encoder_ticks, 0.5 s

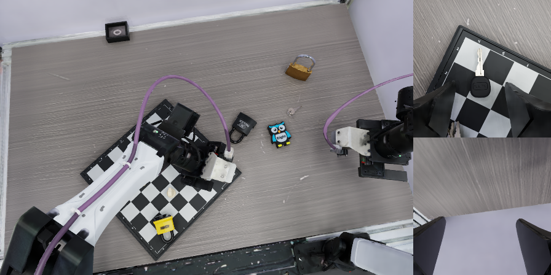R joints -25 86 61 -65 4 -99, 213 -454 94, -3 -7 -100, 97 -26 -1, 86. L joints -40 116 80 -42 46 73, 250 -30 53, -35 -65 -68, -88 48 0, 58. Camera 152 0 755, 26 -4 -96, -16 -99 0
1762,3024,2740,1311,2092,916,86,1592,3365,2960,1571,2572,2882,58

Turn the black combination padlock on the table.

1762,3024,2740,1311,2092,916,87,1593,3394,2973,1564,2573,2891,58
